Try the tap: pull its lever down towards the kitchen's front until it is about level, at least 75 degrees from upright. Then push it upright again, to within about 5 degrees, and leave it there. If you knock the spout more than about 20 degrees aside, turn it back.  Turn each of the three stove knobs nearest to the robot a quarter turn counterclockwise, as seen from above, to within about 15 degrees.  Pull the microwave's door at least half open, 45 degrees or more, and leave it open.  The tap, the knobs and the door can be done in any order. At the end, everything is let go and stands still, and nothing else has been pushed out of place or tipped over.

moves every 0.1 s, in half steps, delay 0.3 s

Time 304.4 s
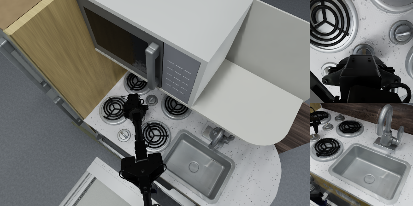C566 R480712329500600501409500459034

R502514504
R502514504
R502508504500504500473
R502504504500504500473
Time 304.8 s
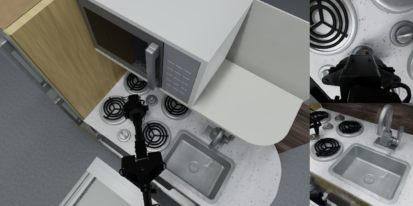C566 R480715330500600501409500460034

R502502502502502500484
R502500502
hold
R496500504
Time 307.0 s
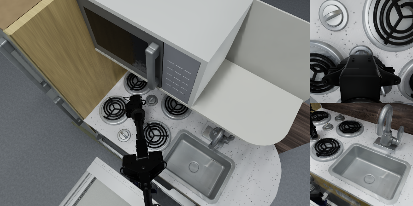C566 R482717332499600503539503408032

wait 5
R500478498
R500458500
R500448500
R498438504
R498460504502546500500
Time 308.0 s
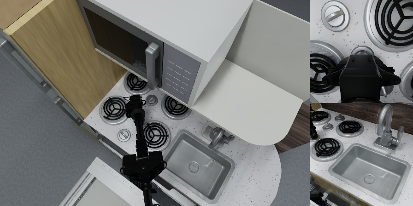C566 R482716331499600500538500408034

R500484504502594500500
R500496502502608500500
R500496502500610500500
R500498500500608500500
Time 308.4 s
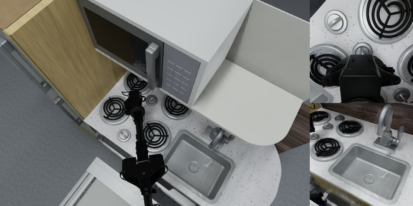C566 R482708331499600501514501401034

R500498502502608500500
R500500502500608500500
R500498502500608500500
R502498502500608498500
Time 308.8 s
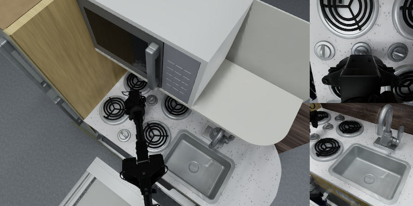C566 R482707330500600501436500423034

R502498502500608498500
R504498506502566500500
R509500511502522500500
R518498523504518500500
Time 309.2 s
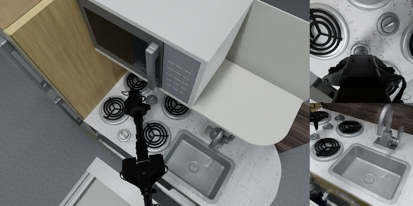C566 R481707330500600501400500496034

R522498531504528502500
R528504532504534502500
R532508532504538502500
R532508532502538502500
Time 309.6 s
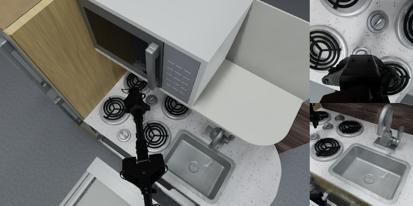C566 R481705333500600504402499521034

R530506532502536502500
R530508532502536502500
R530508532504538502500
R530512532504536502500
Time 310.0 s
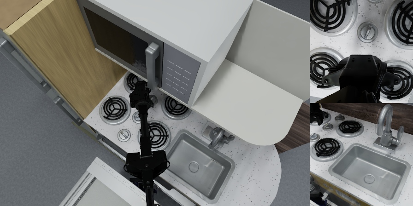C566 R486706340499600507411496545034

R530518532502534500500
R526530524500526500500
R521536517500516500500
R519534511500510500500
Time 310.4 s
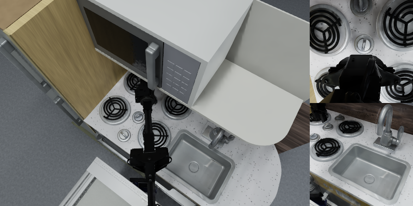C566 R490706347499599511425492566034

R514520507500506500500
R510516505
R508516503
R508520503500504498500
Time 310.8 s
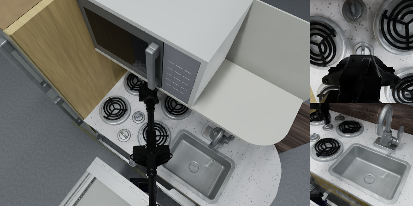C566 R493711349499599510432492573034

R508518501
R508518501
R506514502
R506514502
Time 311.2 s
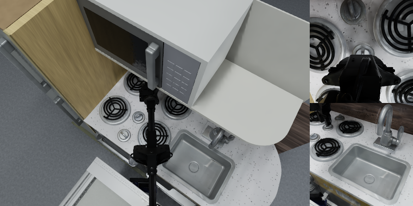C566 R493714350499599510434492574034

R506512502500502498473
R506506500500502498473
R506504500500500500484
R506500504
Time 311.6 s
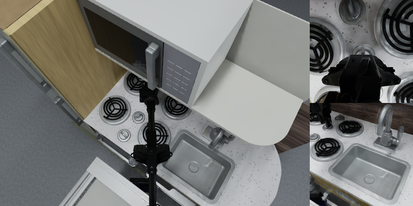C566 R493716350499599510434492575028

R504502504
R504500504
R504502502
R504502502
R504500502
R502500504
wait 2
R502500502502456494500
R502500502501412490500
R500500502501398490500
R498500502501396490500
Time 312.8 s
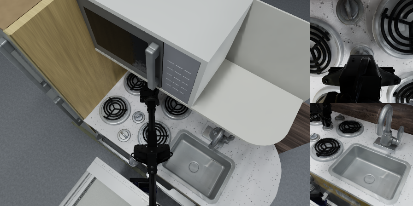C566 R493716350500600509430493571008

R498502502501396490500
R496502502501398490500
R494502502501398490500
R494502500501398490500
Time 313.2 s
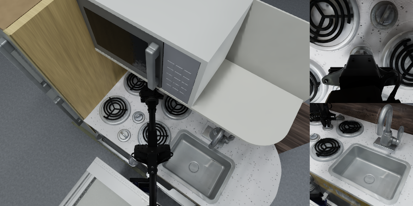C566 R494716350500600510400499504008

R494502500500442494526
R494500500500486498526
R494502494496498500517
R491504493
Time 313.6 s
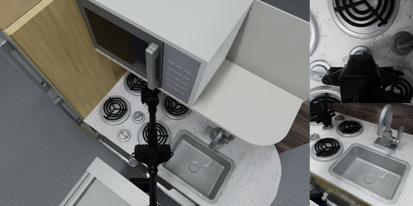C566 R495716351500599512422507438012

R493504492
R493500492
R496500494
R496502496
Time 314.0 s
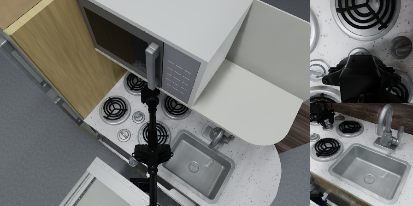C566 R495716351499599513424508436033

R498502498
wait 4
R500490498
R500476498
R499456490506502502500
R497442482512504503500
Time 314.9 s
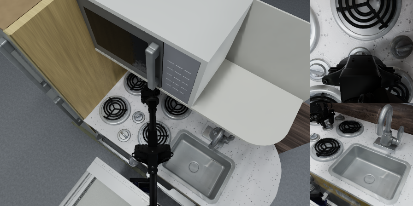C566 R495716351499599512424508436033

R498432468522508507500
R497432456531514510500
R497428448533516510500
R497420448537516510500
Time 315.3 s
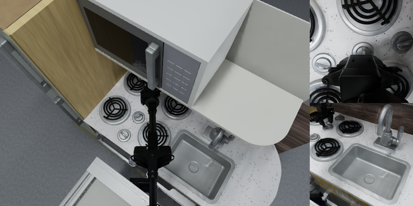C566 R495712347499599514423508436033

R499418448537516512500
R497416448539516511500
R499418448539518511500
R498420446537518512500
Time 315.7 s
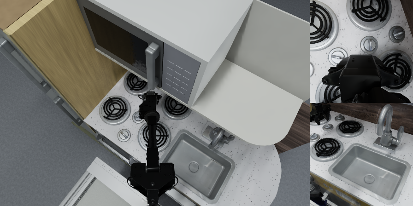C566 R493702337494594535417515446033

R498420446539518511505
R497420448539516511505
R497416454539514511500
R500412464539516511500
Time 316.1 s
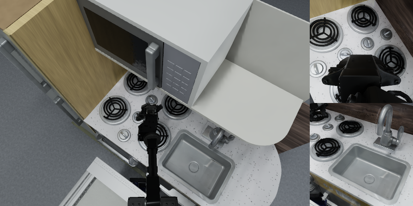C566 R492690328493584554411519459033

R500406476539516511500
R501404484539514509500
R499402486539512509500
R499404486539512509500
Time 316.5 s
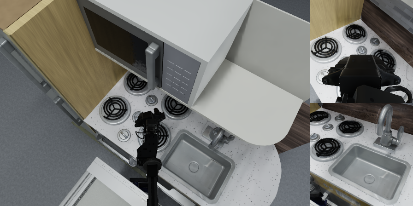C566 R494674319496566575404518479037

R499404486539514509500
R497406484537512510500
R495406484537510510500
R497406486537510510500
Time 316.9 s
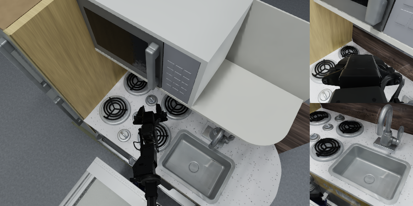C566 R495657317502545589401514495037

R496410496535510508500
R498416506535510508500
R497430522528508506500
R500444532522508505500
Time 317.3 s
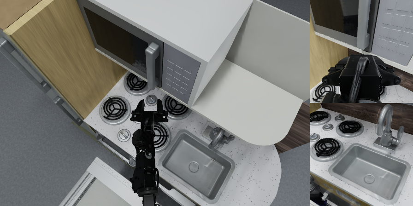C566 R496640315509524597400506507037

R500468534514504503500
R498486530506500500500
R500494524502502500500
R501496512
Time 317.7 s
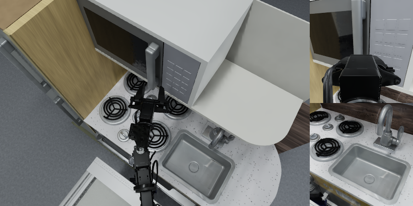C566 R497627319515505599401499515037

R501498510
R501496512
R503498516
R503498514
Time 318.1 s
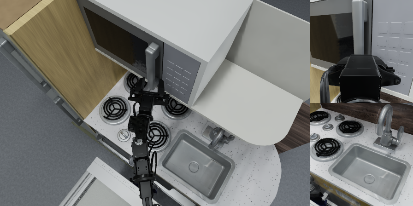C566 R496626323516504599401498516037

R503498512
R501498510
R500498506502498500474
R500498502502498500474
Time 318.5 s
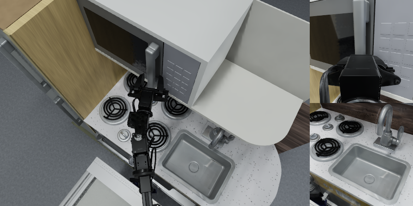C566 R496625325516504599401498516037

R502498500500500500485
R502498500500500502491
R502498500500500502491
R502496500502500502491
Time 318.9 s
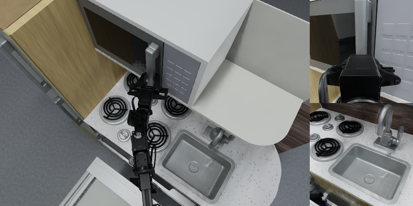C566 R496625326515503599401500515022

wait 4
R496500494500502502490
R491500491500504502490
R479498479500510500490
R470502470500516500490
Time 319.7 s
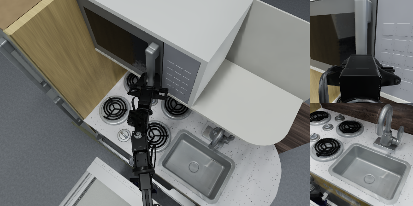C566 R496625327515503599401500515022

R451500459500518500490
R441498454500520500490
R431498452500520500490
R427500455498518500490
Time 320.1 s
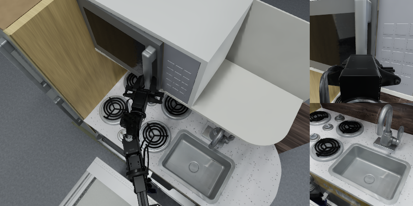C566 R493625323525503597403500525022

R423502459498518500490
R423504461498518500490
R422504465498520498490
R420504467498520498490
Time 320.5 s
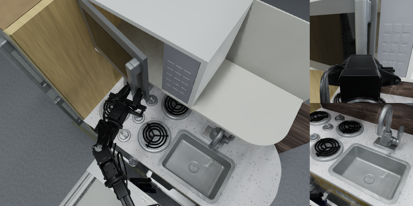C566 R485625316541503591409500541022

R416504473498518498490
R414504476498518498490
R413504482498518500490
R415502486498518500490
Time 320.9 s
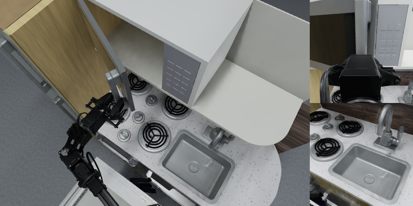C566 R474625309560503580420500560022

R437502492498506498490
R446502496500504498490
R446500496500506498490
R440500498500506498490
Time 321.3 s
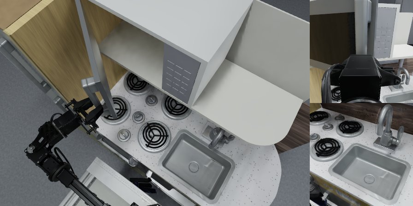C566 R462625306574505567432500574022

R456500501
R460500503502498496490
R464498502502500496490
R464500502502500496490
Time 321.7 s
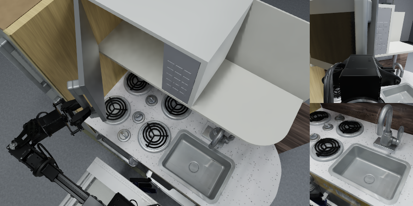C566 R455625304579507561439500579022

R468500504502498496490
R470500504502498494490
R478498503502498496490
R480498503
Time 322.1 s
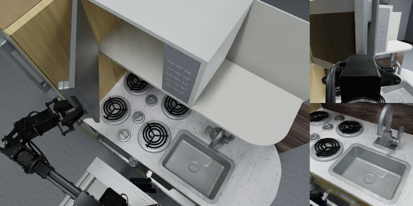C566 R451625304582507557443500582022

R476500504502498496490
R478498503
R484500503502498496490
R490498503
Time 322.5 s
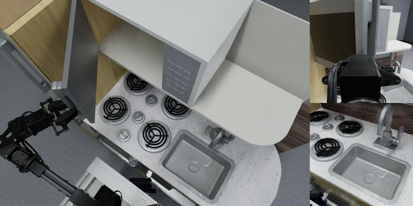C566 R448625304582507556444500583022

R490498501502496496490
R492498501502496496490
R492498501502496496490
R492498503
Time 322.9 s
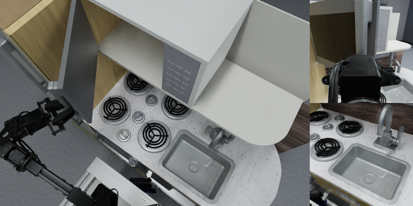C566 R446625304583506556444500583022

R494498502
hold
hold
hold
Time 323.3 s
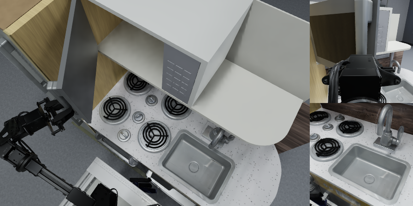C566 R446625304583505556444500583022

hold
hold
hold
R502500500500500500517
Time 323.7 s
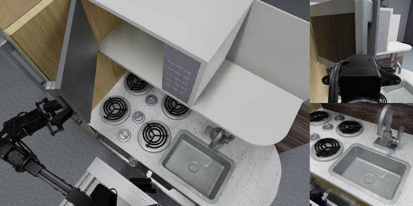C566 R445625304582504557443500582022

R502500500500500500517
R504502496498504500512
R508504493496506500500
R506502496
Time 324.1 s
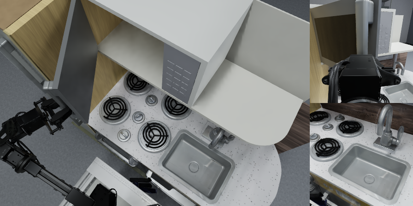C566 R444625305581503559441499581025

R504502496
hold
R496500494
R489500493
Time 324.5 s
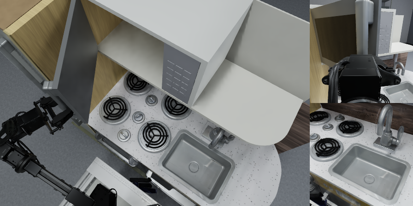C566 R444625305581503559441499581037

R479502483500496500510
R470504474500492500510
R476504478500494500506
R476504476498490498505
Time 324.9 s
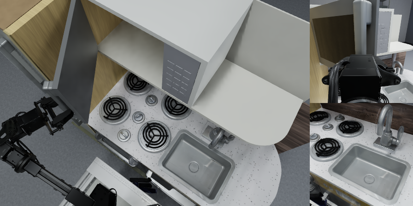C566 R444625305582504558442498582039

R480504475500488500500
R482502475500488500500
R486498477500488500500
R487500479500490500500
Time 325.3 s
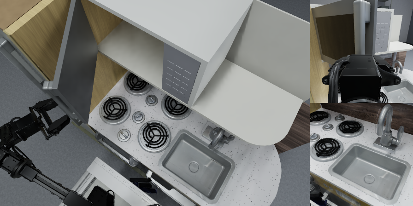C566 R441626301580503560440500580049

R489500485500492502500
R489500485500492502500
R491502485498490500500
R489502483498490500500
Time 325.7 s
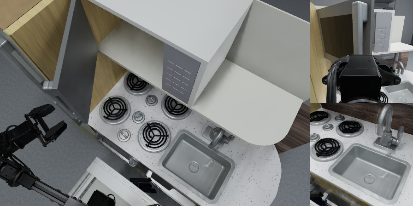C566 R439626298577502564436500577050

R491500487500492502500
R493500492
R494500494
R494500496
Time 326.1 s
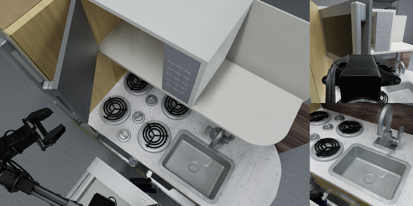C566 R439626296575502566434500575050

R494500496
R494500496
R498500496
hold
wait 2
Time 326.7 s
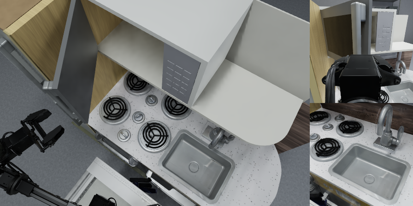C566 R438626295574503567433499574050

hold
hold
hold
hold
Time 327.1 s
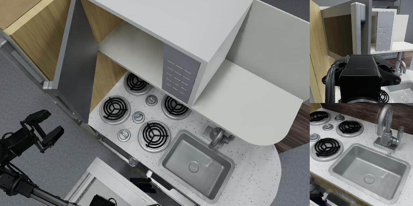C566 R438626295574503568432499574050

hold
hold
hold
hold
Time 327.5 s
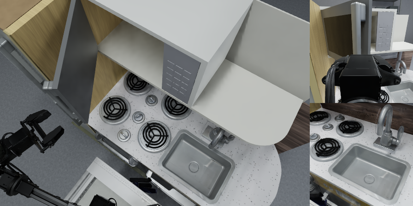C566 R438626295574503568432499574050

hold
hold
hold
hold
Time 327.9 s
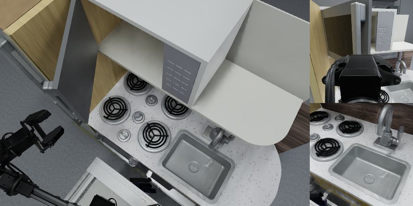C566 R438626295574503568432499574050

done
